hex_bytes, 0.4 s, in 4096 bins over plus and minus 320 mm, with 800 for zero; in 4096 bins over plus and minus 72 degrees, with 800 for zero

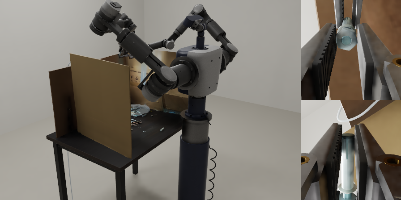R -200 391 1953, -91 20 -35, 35 83 -43, 10. L -190 356 1893, -27 53 80, 37 83 -43, 16. Camera 870, 0 34 94, 100 0 0

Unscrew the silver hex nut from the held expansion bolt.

800800800800800800FFF7FE7FE800800800800968
